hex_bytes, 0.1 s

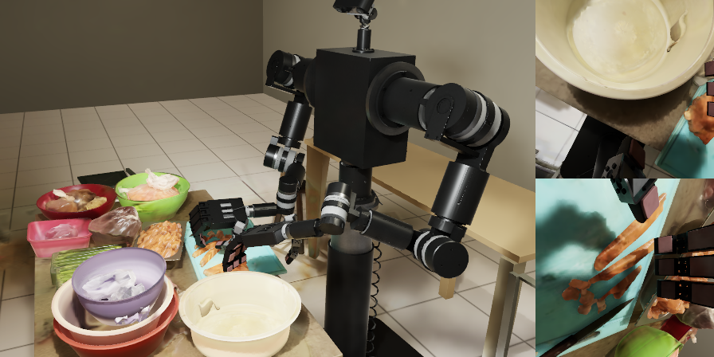R -210 861 1663, -40 64 -65, -87 -5 49, 49, tips -24 92 160, -31 141 168, -33 163 145, -31 182 118. L 25 794 1397, 21 54 81, 81 -56 16, 117, tips -35 -91 163, 57 -215 209, 52 -241 184, 46 -262 153. Base. Camera 926, 0 34 94, 100 0 0

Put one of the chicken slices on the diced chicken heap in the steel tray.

7ED7FF80F8058007F995B80080080080080080080080080080080080080080080080080080009B800800800800800800800800800800800800800800800
